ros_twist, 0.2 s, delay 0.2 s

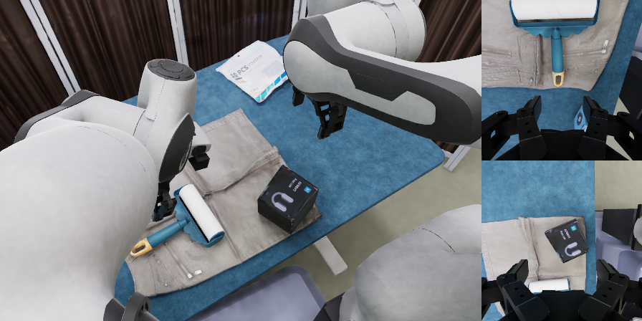R 333 -246 323, 1 1 -100, -100 -1 -1, 85. L 363 90 199, -3 29 -96, -100 -9 1, 52. Camera -53 94 903, 51 -25 -83, -44 -90 0

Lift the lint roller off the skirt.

right_twist: {linear: {x: 0.000, y: 0.000, z: 0.000}, angular: {x: 0.00, y: 0.00, z: 0.00}}
right_gripper: {position: 0.085}
left_twist: {linear: {x: 0.013, y: -0.073, z: -0.056}, angular: {x: 0.10, y: 0.00, z: 0.03}}
left_gripper: {position: 0.052}
